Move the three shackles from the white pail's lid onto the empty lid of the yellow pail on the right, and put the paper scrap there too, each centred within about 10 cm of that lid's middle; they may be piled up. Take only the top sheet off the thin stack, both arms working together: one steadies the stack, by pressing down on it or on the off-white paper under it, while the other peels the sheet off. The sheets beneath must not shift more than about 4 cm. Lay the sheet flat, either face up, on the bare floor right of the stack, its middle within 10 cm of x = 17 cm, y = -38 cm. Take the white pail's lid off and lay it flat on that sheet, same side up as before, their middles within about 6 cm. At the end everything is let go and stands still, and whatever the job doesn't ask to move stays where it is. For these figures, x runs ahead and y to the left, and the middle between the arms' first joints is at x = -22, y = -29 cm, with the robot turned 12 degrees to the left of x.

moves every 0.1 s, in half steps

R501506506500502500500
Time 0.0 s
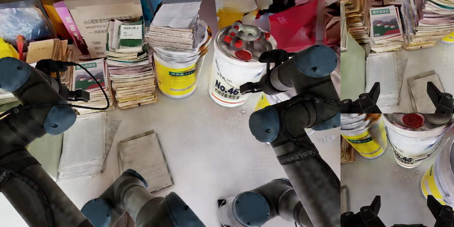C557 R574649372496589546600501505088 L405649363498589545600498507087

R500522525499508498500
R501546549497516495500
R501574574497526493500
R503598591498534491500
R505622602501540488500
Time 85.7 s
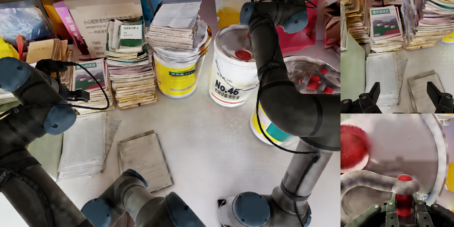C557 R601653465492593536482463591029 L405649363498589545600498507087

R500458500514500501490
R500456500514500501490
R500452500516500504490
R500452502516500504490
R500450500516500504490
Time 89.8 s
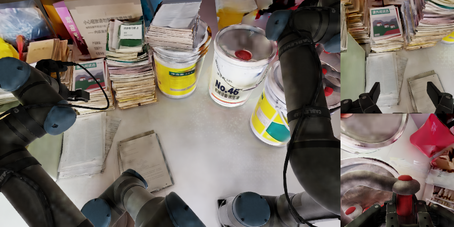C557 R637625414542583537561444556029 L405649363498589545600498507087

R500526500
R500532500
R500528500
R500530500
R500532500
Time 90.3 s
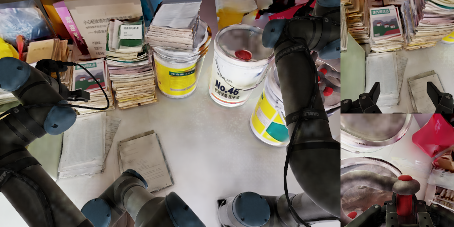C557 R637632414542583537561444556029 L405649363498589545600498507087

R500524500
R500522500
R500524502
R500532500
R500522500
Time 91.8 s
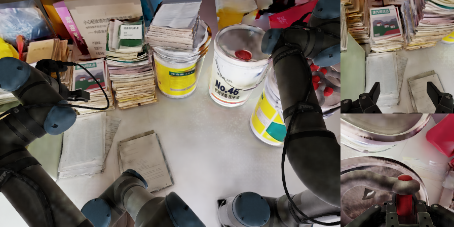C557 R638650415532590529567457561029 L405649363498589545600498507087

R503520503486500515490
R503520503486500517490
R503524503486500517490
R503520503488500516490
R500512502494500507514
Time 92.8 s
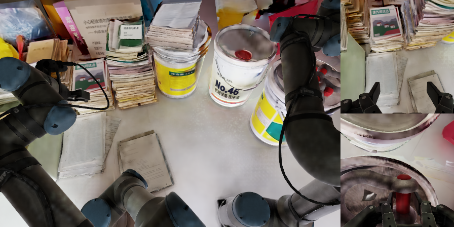C557 R638654415520596518571473564042 L405649363498589545600498507087

R500504500
hold
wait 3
R491464494
R485428486
R466396478500496498500
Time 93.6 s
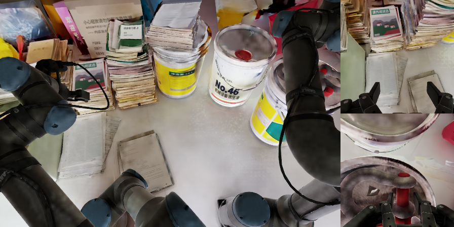C557 R637647414520596518571473565042 L405649363498589545600498507087

R456392471500490498500
R432402465498480500500
R420414463498474500500
R411422460496470499500
R411420458496470499500
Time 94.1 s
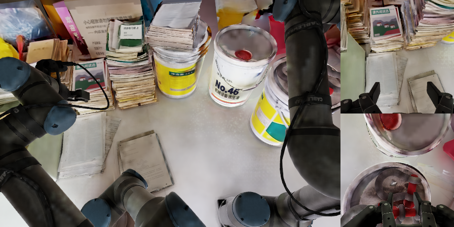C557 R621627406518597519559474577042 L405649363498589545600498507087

R413422461496470499500
R415426461496470499500
R446454477498482500500
R478478489500492500500
hold
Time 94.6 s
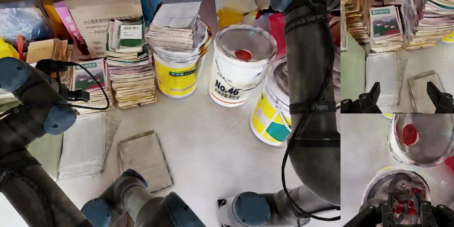C557 R608616400515597519546476585042 L405649363498589545600498507087

hold
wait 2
R488508505498496500500
R459530525496484499500
R412566551494464499500
R362604572492444498500
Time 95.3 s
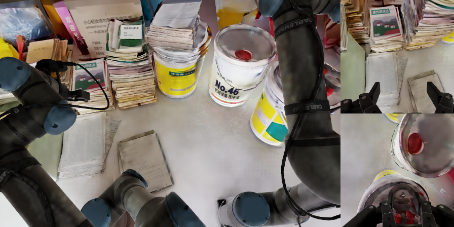C557 R598623406513597519534478591042 L405649363498589545600498507087

R314636575490428498500
R273664563488414497500
R241692535487402495500
R328630513491436496500
R318640486491430496500
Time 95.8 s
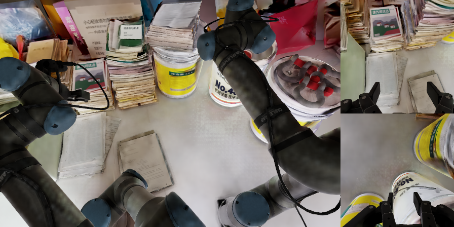C557 R552657415504599516474485595042 L405649363498589545600498507087

R291668454491416496500
R314650454491424496500
R331648425491426496500
R325666389491416496500
R346648396491426496500
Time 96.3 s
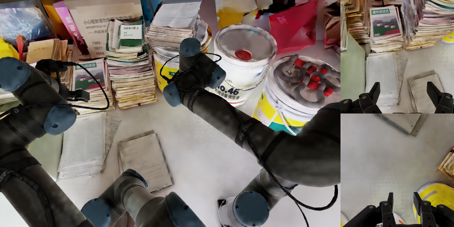C557 R509694398499600510421493561042 L405649363498589545600498507087

R374638380493428496500
R386646356493420494500
R402630368493428494500
R434610371495436497500
R451612361495434497500
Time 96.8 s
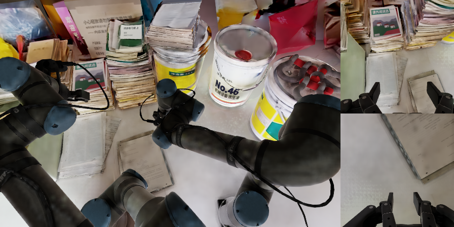C557 R488722370498600504401498512042 L405649363498589545600498507087

R450638322493416494500
R476604357495432495500
R493576391495448497500
R502546433496468499500
R501520471498486500500
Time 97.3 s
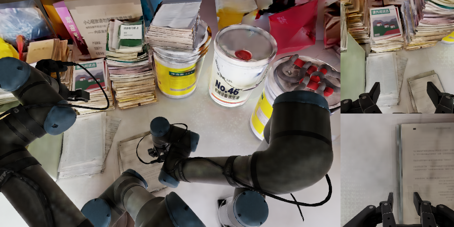C557 R484741343500600500405500468042 L405649363498589545600498507087

R499506494
hold
hold
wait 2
R499504498 L500500500500500500460
R499508496 L500500500500500500460
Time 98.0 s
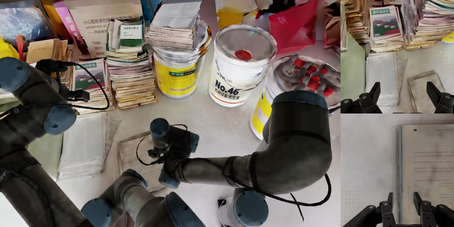C557 R483742343500600500405500468042 L405649363498589545600498507079

R499510496 L500500500500500500460
R501510496 L500500500500500500460
R500506498 L500500500500500500460
R501506496 L500500500500500500460
R501506496 L500500500500500500468
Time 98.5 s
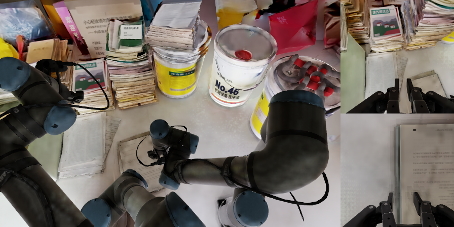C557 R483744342500600500405500468042 L405649363498589545600498507011

R501508496 L500500500500500500482
R500508498 L500500500500500500494
R500508498
R500506498
R501506496
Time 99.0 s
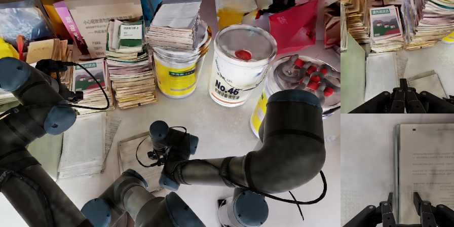C557 R483745342500600500405500468042 L405649363498589545600498507000

R500506498
R502508499
R502508500
R502506499
R502506500
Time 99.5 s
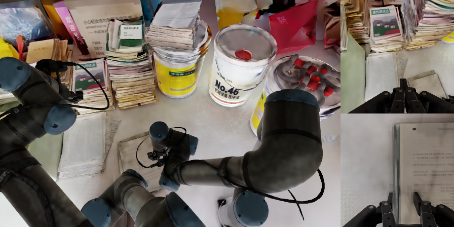C557 R483746341500600500405500468042 L405649363498589545600498507000

R502506499
R502506500
R502504499
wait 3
L499506504500502500500
L496526516498510500500
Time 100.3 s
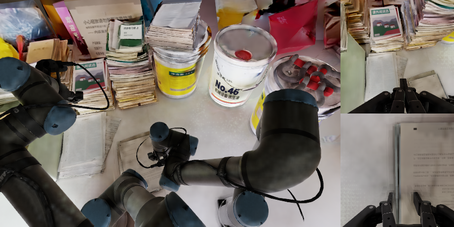C557 R483747341500600500405500468042 L405650364499589545600499506000

L494556534498522501500
L496588550496536501500
L502614560496546501500
L511640564494552499500
L524660561496558499500
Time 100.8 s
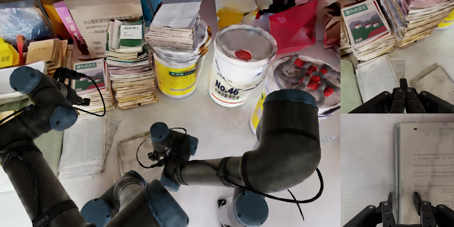C557 R483747341500600500405500468042 L405673375512591541597499475000

L538678554498564500500
L556686542500568498500
L570690527500568498500
L584684510503568497500
L590676493505566495500
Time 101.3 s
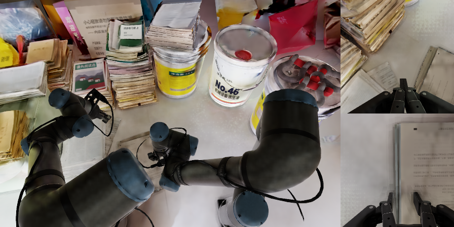C557 R483747341500600500405500468042 L419715383532590530571498429000

L594658477506562493500
L593640464506556493500
L585616461505548495500
L573594460505540495500
L557568466505530497500
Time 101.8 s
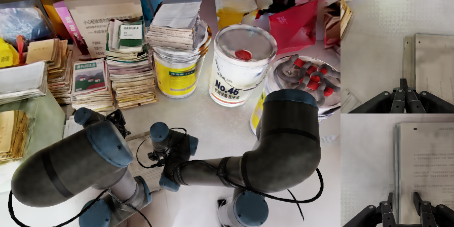C557 R483747341500600500405500468042 L438743375545587518538499407000

L536540478503518497500
L517516490502508499500
L505504497
hold
hold
